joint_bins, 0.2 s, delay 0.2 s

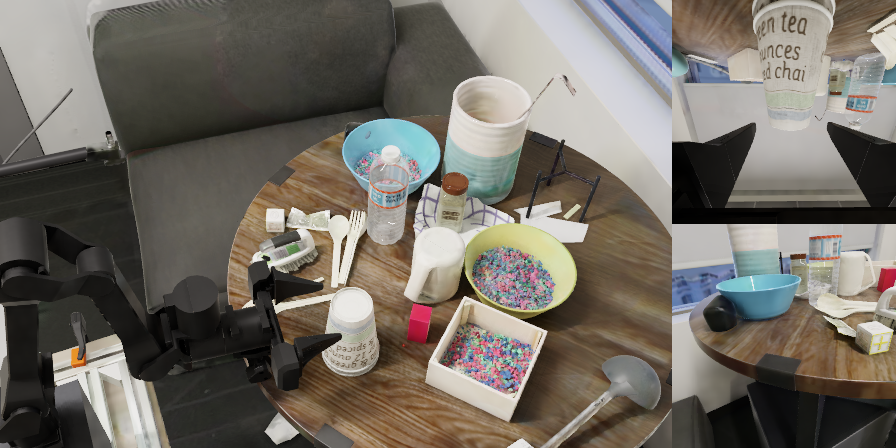R joints -6 106 24 78 1 179, 422 -47 123, 99 -12 -7, 11 99 -2, 85. Camera 202 -591 989, 26 60 -76, 92 -40 0

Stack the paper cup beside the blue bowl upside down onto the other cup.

128 118 126 121 128 128 254
